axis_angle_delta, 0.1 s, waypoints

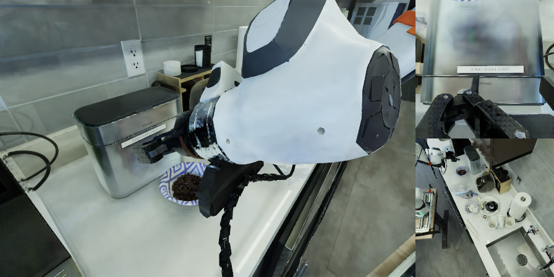R 417 495 187, 82 29 -50, -34 94 -1, 74. Camera 78 559 412, 74 -38 -55, -45 -89 0

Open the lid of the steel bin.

position: 4.5 -0.5 0.3; rotation: -0.32 0.60 -0.73 0.9; gripper: 1.2
